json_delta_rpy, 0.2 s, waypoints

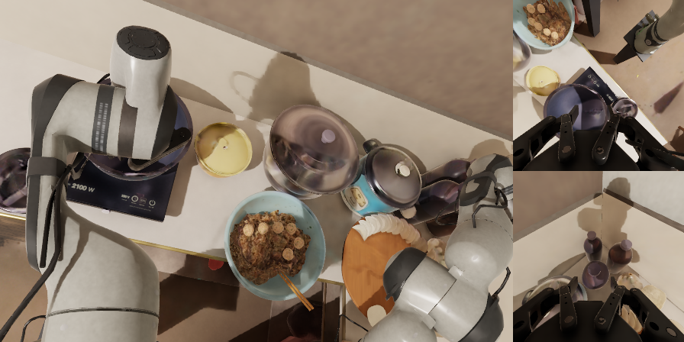R 639 -784 413, 40 -40 -82, -70 -71 0, 72. L 429 291 430, 0 0 -100, -73 68 0, 64. Camera 76 227 1175, 44 -26 -86, 13 -93 34

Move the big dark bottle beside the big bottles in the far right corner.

{"done": true}
